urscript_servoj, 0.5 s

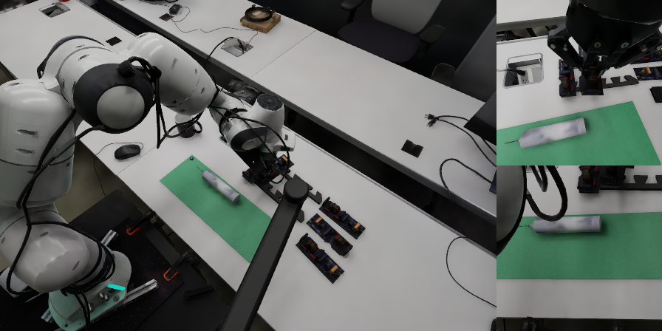R joints 6 35 -15 -115 16 149 -10, 598 -93 131, 2 1 -100, -17 -99 -1, 23. Camera 145 -435 977, 41 39 -82, 69 -73 0
servoj([0.1037, 0.6073, -0.2536, -2.0099, 0.2797, 2.6000, -0.1708])
rq_move(188)

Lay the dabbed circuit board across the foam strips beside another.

servoj([0.0476, 0.7834, -0.2072, -1.8531, 0.2691, 2.6009, -0.2617])
rq_move(255)
